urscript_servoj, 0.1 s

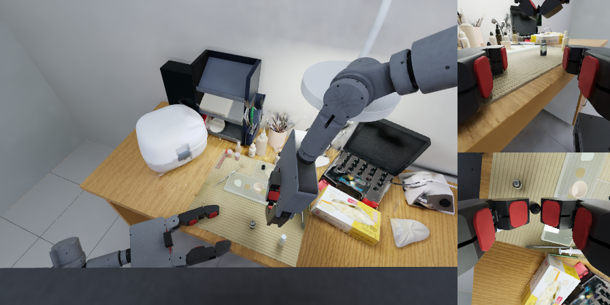R joints 20 88 127 80 -49 40 -31, 456 -134 104, 7 11 -99, 99 -15 6, 2. L joints -80 -78 110 -66 -120 62 133, 420 31 28, 31 -95 -4, -95 -31 -6, 106. Torso joints 579. Base. Head 0 50. Camera 136 1 759, 65 0 -76, 0 -100 0
servoj([0.3525, 1.5441, 2.2093, 1.3928, -0.8497, 0.6973, -0.5452]) # right
rq_move(249) # right
servoj([-1.3890, -1.3613, 1.9139, -1.1530, -2.0986, 1.0864, 2.3150]) # left
rq_move(0) # left
set_torso([0.579])
set_base([0.000, 0.000, 0.0000])
set_head([-0.0005, 0.8677])

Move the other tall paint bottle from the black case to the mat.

servoj([0.2532, 1.7274, 2.3074, 1.1410, -0.8377, 0.8851, -0.7223]) # right
rq_move(255) # right
set_base([0.000, 0.000, -0.0002])
